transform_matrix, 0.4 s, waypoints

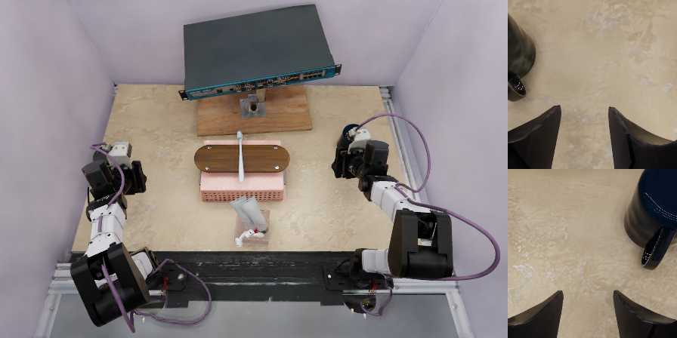R 351 -287 79, 77 21 -60, 23 -97 -5, 47. L 290 379 94, 82 -2 -57, 1 -100 5, 48. Camera -160 17 970, 48 -1 -88, 0 -100 1
right matrix: 0.592 0.226 0.774 0.351 0.094 -0.973 0.213 -0.287 0.801 -0.054 -0.597 0.079; gripper: 0.047
left matrix: 0.575 0.009 0.818 0.290 0.043 -0.999 -0.018 0.379 0.817 0.045 -0.575 0.094; gripper: 0.048

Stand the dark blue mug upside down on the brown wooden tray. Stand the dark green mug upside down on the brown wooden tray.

right matrix: 0.587 -0.096 0.804 0.370 -0.066 -0.995 -0.071 -0.332 0.807 -0.012 -0.591 0.066; gripper: 0.046
left matrix: 0.545 0.341 0.766 0.287 0.204 -0.940 0.273 0.427 0.813 0.007 -0.582 0.077; gripper: 0.047
